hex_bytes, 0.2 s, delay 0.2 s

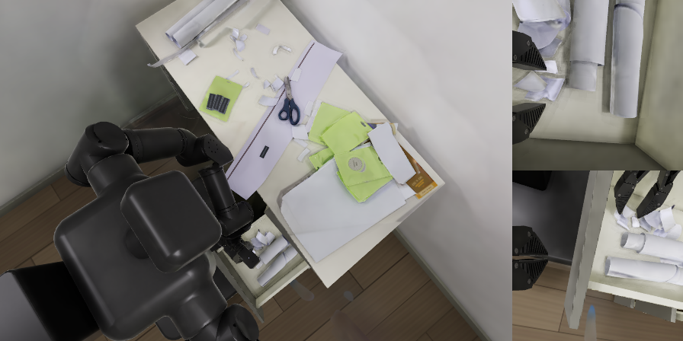R -63 1189 -320, 6 94 34, 78 17 -61, 4. L -46 1279 -100, 20 95 -23, -71 -2 -70, 41. Camera 997, 0 98 20, 100 0 0

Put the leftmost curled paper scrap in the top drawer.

800800800800800800F818D879F5F980783A7D79D0
